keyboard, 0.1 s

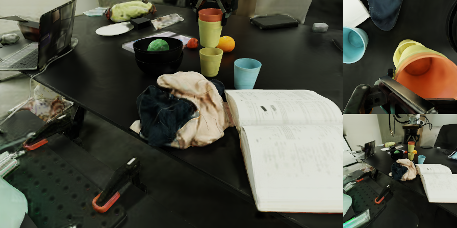R 115 198 746, -1 100 3, -82 -3 57, 78. Camera 375, -1 59 81, 100 3 0

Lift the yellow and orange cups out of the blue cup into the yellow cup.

> d1 f2 w1 x41
